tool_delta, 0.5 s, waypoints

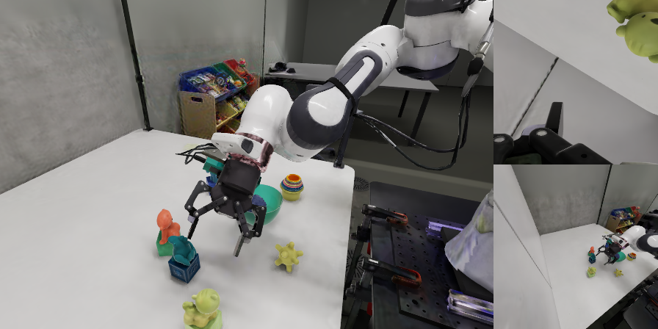R -63 360 317, -35 64 -68, 91 41 -7, 87. Camera 571, 0 50 86, 100 0 0

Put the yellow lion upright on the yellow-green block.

done
